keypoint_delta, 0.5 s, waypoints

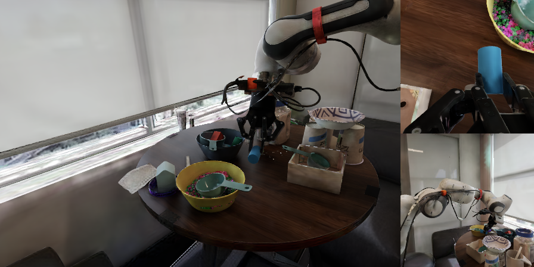R 137 308 604, -23 84 -49, -92 -2 40, 29. Camera 401, -3 38 93, 100 7 0

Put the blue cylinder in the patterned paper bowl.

R638379551514504508532511500
